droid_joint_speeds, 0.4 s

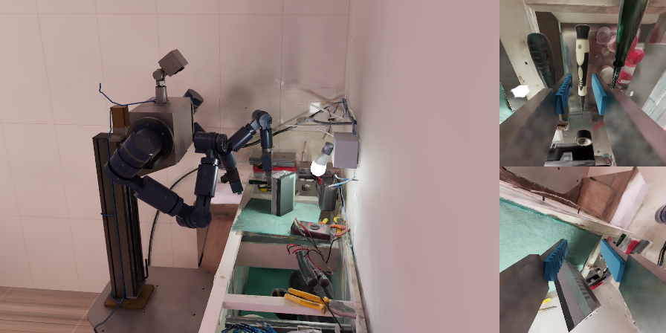R joints 137 -109 46 109 42 -112 64, 303 -26 132, 10 58 -81, -32 79 53, 41. L joints 39 113 67 89 39 -124 24, 413 289 35, 7 0 -100, -1 100 0, 26. Camera 526 -1714 845, -10 93 -34, 99 10 0

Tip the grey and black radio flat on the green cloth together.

[0.00, 0.00, 0.00, 0.00, 0.00, 0.00, 0.00, 0.55, -0.07, 0.00, 0.01, 0.01, 0.03, -0.07, 0.02, 0.73]
